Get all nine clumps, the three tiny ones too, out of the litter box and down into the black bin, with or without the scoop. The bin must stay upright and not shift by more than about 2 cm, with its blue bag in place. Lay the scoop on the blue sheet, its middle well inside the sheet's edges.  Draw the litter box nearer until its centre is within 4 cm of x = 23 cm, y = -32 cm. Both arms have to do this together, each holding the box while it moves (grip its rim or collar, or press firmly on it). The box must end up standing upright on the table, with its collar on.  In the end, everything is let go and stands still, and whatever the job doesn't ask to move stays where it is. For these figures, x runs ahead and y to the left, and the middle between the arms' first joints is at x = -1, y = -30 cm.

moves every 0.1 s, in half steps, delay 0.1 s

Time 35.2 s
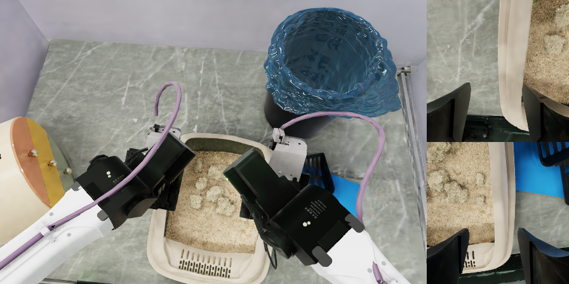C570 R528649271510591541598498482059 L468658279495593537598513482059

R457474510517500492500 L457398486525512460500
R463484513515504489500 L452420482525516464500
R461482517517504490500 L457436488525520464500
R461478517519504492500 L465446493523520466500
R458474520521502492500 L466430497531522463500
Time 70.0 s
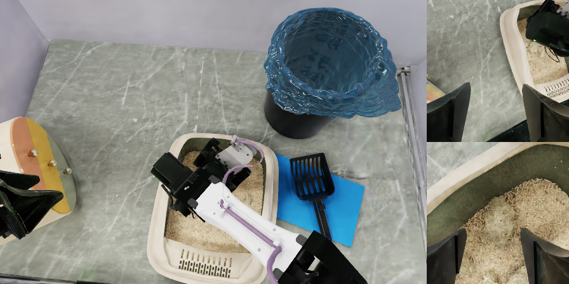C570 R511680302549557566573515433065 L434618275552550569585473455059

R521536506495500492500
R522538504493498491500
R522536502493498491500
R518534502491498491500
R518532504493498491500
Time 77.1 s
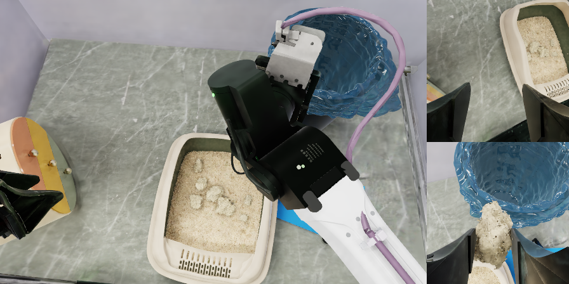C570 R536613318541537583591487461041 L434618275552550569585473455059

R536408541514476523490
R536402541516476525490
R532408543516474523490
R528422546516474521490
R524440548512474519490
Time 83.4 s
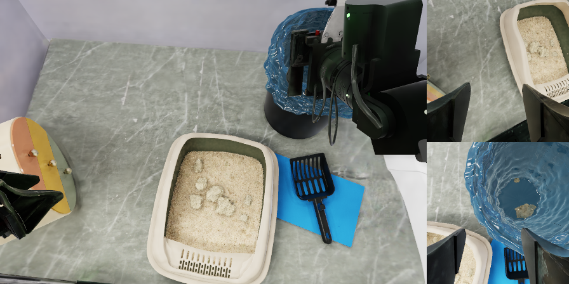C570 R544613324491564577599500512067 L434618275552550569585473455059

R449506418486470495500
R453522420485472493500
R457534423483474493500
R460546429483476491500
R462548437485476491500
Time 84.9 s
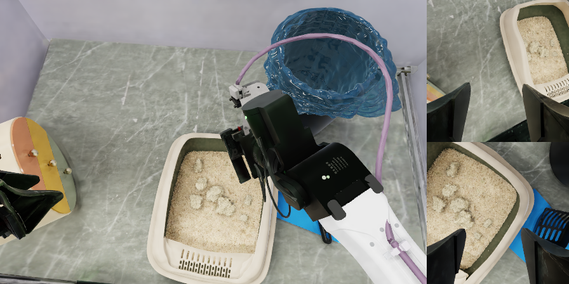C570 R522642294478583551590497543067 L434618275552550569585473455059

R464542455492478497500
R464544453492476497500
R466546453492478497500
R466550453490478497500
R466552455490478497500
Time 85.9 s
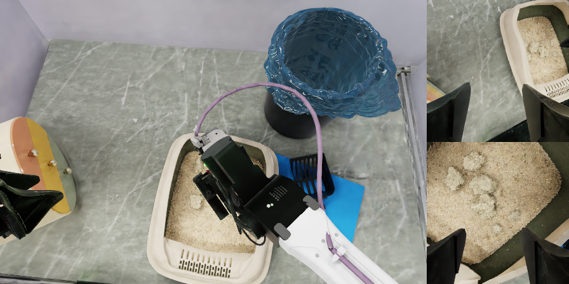C570 R511662280476590537580497559067 L434618275552550569585473455059

R486592477492488497500
R486588481496490498500
R485582489496492500500
R486572495498494502500
R488562499498494502500
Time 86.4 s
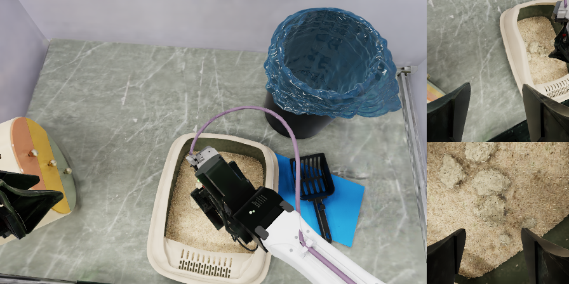C570 R509677276476591533578497563067 L434618275552550569585473455059

R492544497496494502500
R492536495496494500500
R494534495496494500500
R497536492494494499500
R501540488492494497500
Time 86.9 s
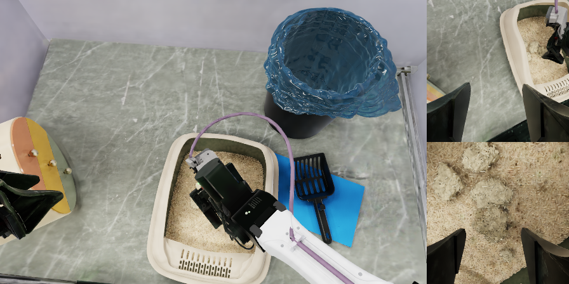C570 R508683277475590535578498563067 L434618275552550569585473455059

R501538488492494497500
R501536488494494497500
R503536486494494497500
R501532486494494497500
R501526486492494497500
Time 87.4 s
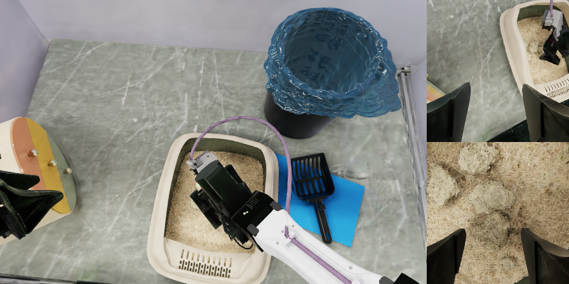C570 R508687277475590535578498563067 L434618275552550569585473455059

R501522488492494497500
R501518486492494497500
R501518486492494497500
R503516486492494497500
R503516486492494497500
R503514488494496497500
R503510490496496498500
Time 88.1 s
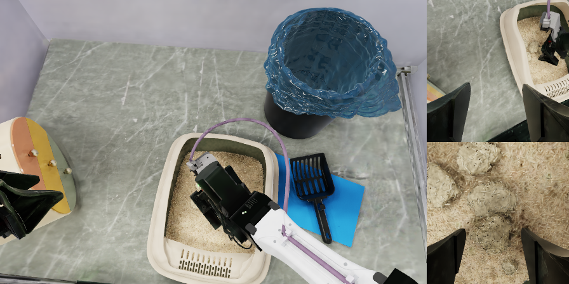C570 R508689277475591534578498563067 L434618275552550569585473455059

R503506492
R503504494
R504502496
hold
hold
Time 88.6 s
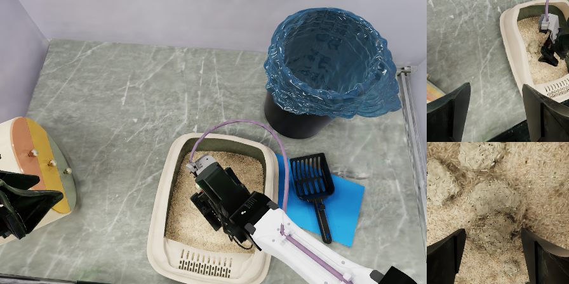C570 R508690276475591532577499564067 L434618275552550569585473455059

R502500498500500498460
R500498500500500500460
R500498500500500500460
R502498500500500500462
R502498500500502500462
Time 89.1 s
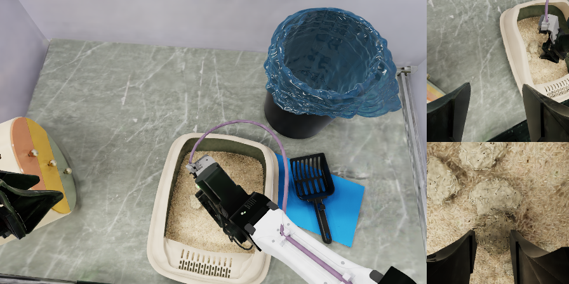C570 R508690276475591532576499565038 L434618275552550569585473455059

R502498500500500500462
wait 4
R500488502
R500476502
R500430502
R502384504
R506338522506502505490
R498356528513502511490
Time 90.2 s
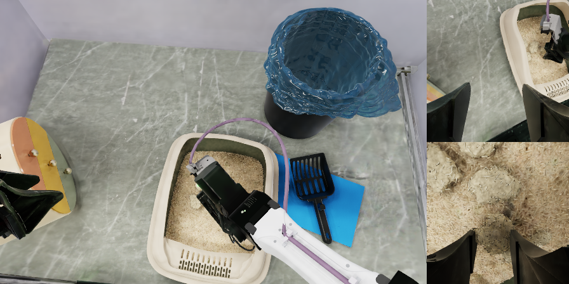C570 R509685275477593529576498565038 L434618275552550569585473455059

R511356531515502513490
R529368534513502513490
R540354547515502515490
R539330559522502520490
R526362544519500516490
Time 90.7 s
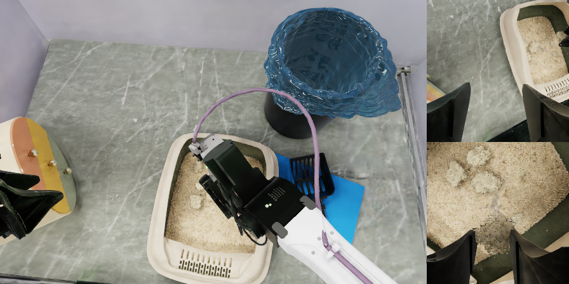C570 R512662280471589536577499564038 L434618275552550569585473455059

R523362538519498516490
R527366536517498515490
R534348543520498518490
R541330559524502522490
R543330556526500522490
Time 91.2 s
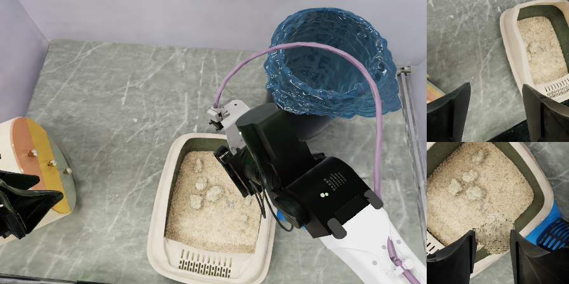C570 R517637289464581545577499563038 L434618275552550569585473455059

R553346558524498520490
R560368565522496518490
R562410565516496517490
R558440561513496515490
R549458552511494513490
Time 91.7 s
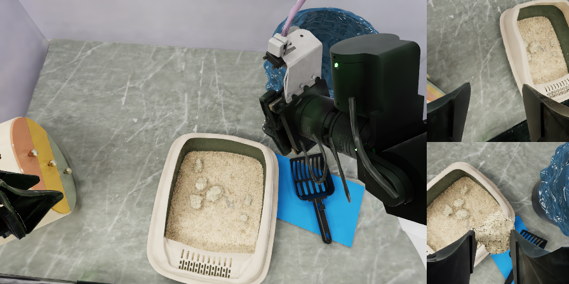C570 R529610302456568559579499561038 L434618275552550569585473455059

R543458552515492515490
R543456558519492514490
R547458560521494516490
R548458566523494516490
R546456570527494516490
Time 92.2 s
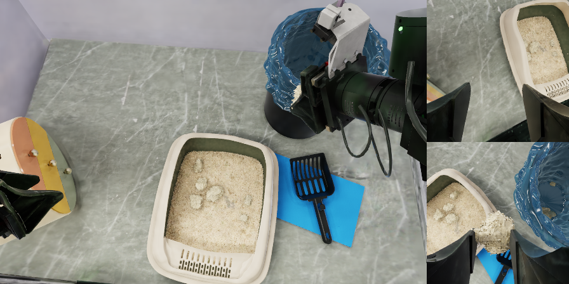C570 R540608309452564560579502561038 L434618275552550569585473455059

R547454574529494515490
R547454576531494515490
R547458578532494517490
R547462580534494517490
R543472583531494515490
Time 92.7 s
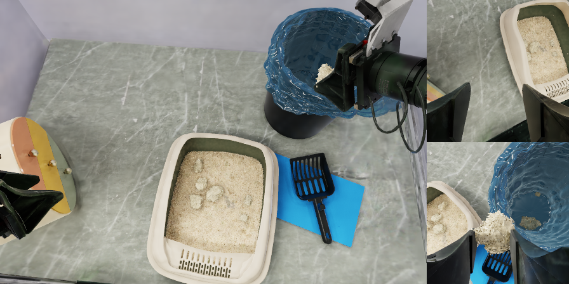C570 R551607319448556565580504560038 L434618275552550569585473455059

R539484583529494512490
R531506584521494508490
R527522582514494503490
R523530578510496501490
R521526574512496499490
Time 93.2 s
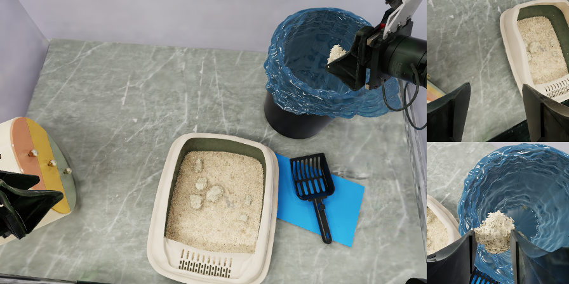C570 R557612331445550567579505561038 L434618275552550569585473455059

R518516567516496499490
R515504559518498498490
R515496553518498498490
R512486543518498498490
R512486541516498499490
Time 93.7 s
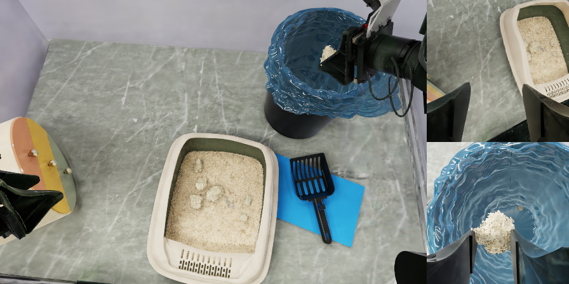C570 R559621339445552565579505561038 L434618275552550569585473455059

R513484539516500501490
R513482539516500501490
R513486537516500501490
R513488537514500501490
R513488537516500499490
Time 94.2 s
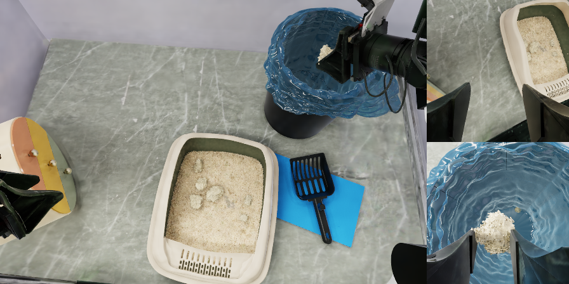C570 R559624341445553565579505562038 L434618275552550569585473455059

R513488537514500499490
R513484535516500499490
R513478531516500501490
R512474527516500501490
R512472525516500501490
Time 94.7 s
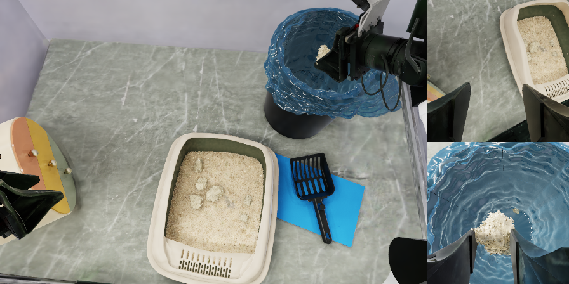C570 R559627343445553565578505562038 L434618275552550569585473455059

R512474523514500501490
R512474523514500501490
R512474521512500501490
R507480515510500501490
R501488508
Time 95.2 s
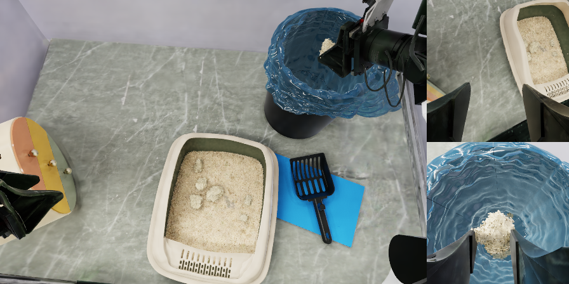C570 R561624346446550568579502562038 L434618275552550569585473455059

R496498500
R496502498
R496504496
R498506496
R498506496
R498506496
R498506496
R498506496
R500506496
R500506496
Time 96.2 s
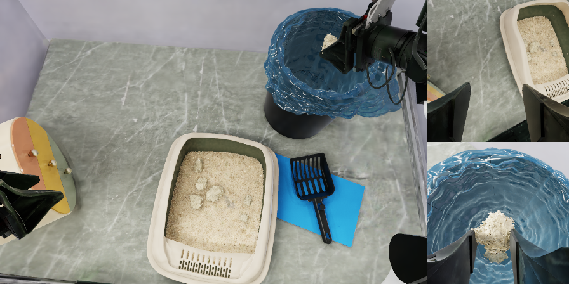C570 R561623347446548569579500562038 L434618275552550569585473455059

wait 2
R500494498
R500492498
R502492498
R502492498502500500527
R502494500500500500527
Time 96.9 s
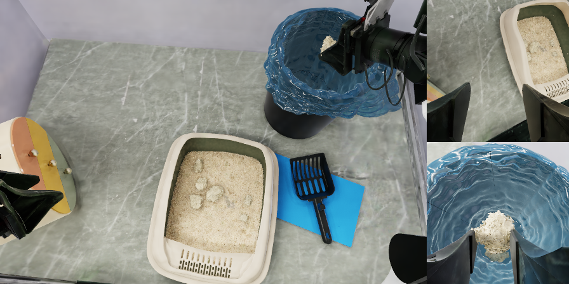C570 R561624347445549568579501562038 L434618275552550569585473455059

R500494498500500500526
R500494498
R500494498
R500494498
R500494498
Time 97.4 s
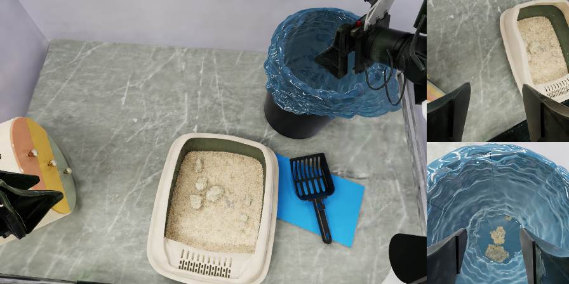C570 R561624347445549568579501562064 L434618275552550569585473455059

R497486492
R497478484502498500500
R488444455506490503500
R482412427508484505500
R468396408513478507500
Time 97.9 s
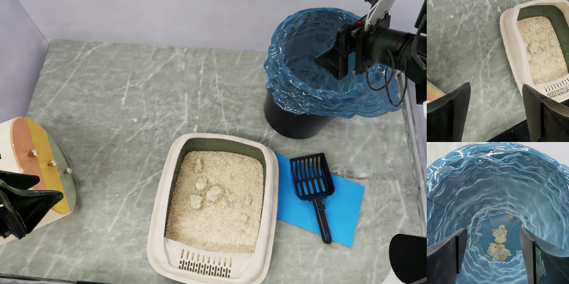C570 R561623345444549567578503563064 L434618275552550569585473455059

R459396403515476507500
R450426412508474503500
R445468424498474500500
R438510439490472497500
R427524446487470493500
